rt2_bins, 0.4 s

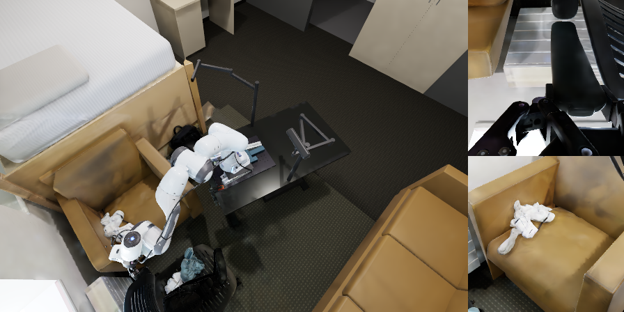R 768 383 395, 43 11 -89, -26 97 -1, 51. Camera 300 683 1691, -22 -45 -86, -90 44 0

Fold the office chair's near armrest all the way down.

0 70 112 99 118 161 127 227
